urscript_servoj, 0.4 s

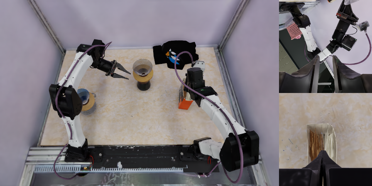R joints 14 68 50 -22 19 16, 334 -274 158, 76 -15 -63, -20 -98 -1, 0. L joints -14 115 111 -80 59 -65, 332 57 263, -16 -85 -51, 78 -42 46, 22. Camera -157 -31 955, 49 3 -87, 0 -100 -4
servoj([0.2399, 1.1794, 0.8713, -0.3908, 0.3389, 0.2750]) # right
rq_move(255) # right
servoj([-0.2366, 1.9998, 1.9444, -1.3961, 1.0286, -1.1373]) # left
rq_move(193) # left

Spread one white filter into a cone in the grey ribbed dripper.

servoj([0.2470, 1.1547, 0.8715, -0.4430, 0.3440, 0.2803]) # right
rq_move(195) # left
